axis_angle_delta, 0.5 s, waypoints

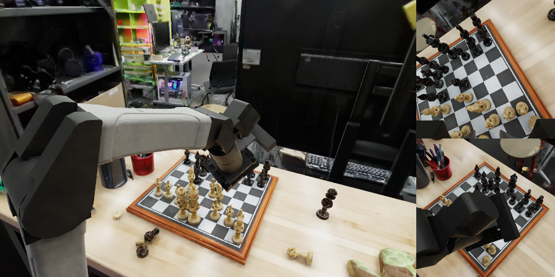R 403 -107 157, 62 -4 -79, -44 -84 -31, 33. Camera -73 -256 566, 81 33 -49, 39 -92 3

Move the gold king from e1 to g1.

position: -2.4 4.9 1.3; rotation: -0.04 0.74 -0.67 34.2; gripper: 3.3
